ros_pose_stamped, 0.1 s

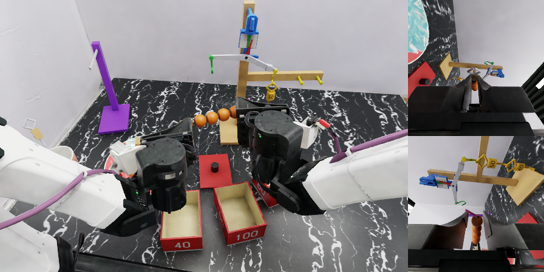R 373 6 195, 100 8 -3, -2 -13 -99, 38. L 309 131 183, 96 27 -5, 2 9 100, 15. Camera -106 12 552, 72 13 -68, 16 -99 -2
right_pose: {position: {x: 0.3735, y: 0.0064, z: 0.1947}, orientation: {x: -0.557, y: 0.453, z: -0.505, w: 0.479}}
right_gripper: {position: 0.0382}
left_pose: {position: {x: 0.3089, y: 0.1314, z: 0.1832}, orientation: {x: 0.413, y: 0.593, z: 0.533, w: 0.439}}
left_gripper: {position: 0.0153}

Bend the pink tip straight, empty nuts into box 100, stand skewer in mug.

right_pose: {position: {x: 0.3771, y: -0.0002, z: 0.1957}, orientation: {x: -0.554, y: 0.455, z: -0.513, w: 0.473}}
right_gripper: {position: 0.0371}
left_gripper: {position: 0.0000}
